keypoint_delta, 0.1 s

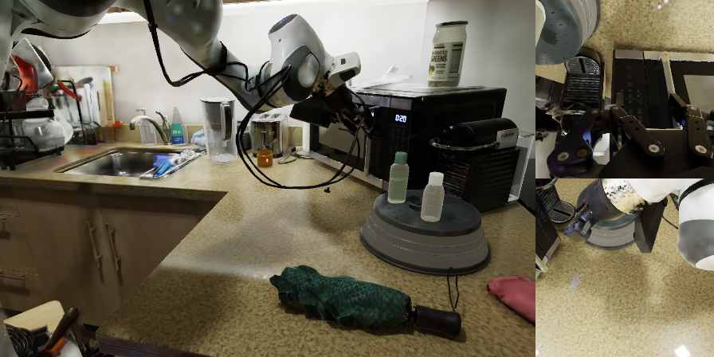R 237 178 832, 60 73 32, -46 -1 89, 60. Camera 392, -1 33 94, 100 3 0

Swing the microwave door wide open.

R480530541520479497520481507
